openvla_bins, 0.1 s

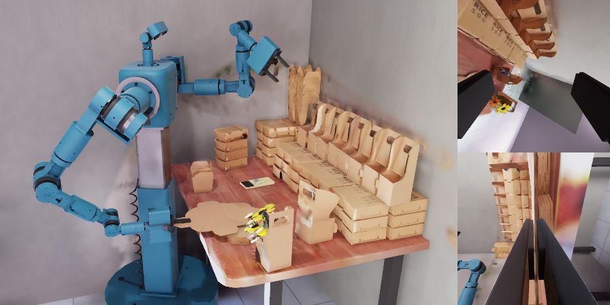R -167 280 1769, 97 -8 25, -1 94 34, 2. L 223 -343 1874, 66 70 -28, 49 -68 -55, 72. Camera 896, 0 -94 -34

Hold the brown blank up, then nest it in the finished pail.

128 128 128 128 128 128 0 124 130 125 132 134 129 255
